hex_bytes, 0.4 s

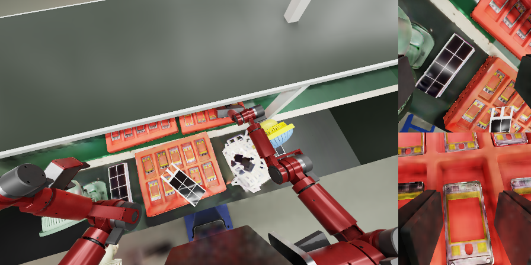R 155 844 437, -7 78 62, 99 0 11, 38. L -460 605 29, -8 96 26, 57 -17 81, 78. Camera 904, 0 95 31, 100 0 0

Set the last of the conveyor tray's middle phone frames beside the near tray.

7C37F8838800800800D8380080080080080080000B
